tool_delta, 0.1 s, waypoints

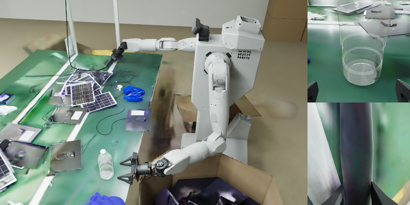R -380 1092 2299, -60 78 18, -75 -62 23, 29. L -168 1065 943, -99 15 5, 5 -1 100, 88. Camera 1114, 0 56 83, 100 0 0

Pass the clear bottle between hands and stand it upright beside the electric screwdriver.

R503501488500500499471 L501502508500500500501
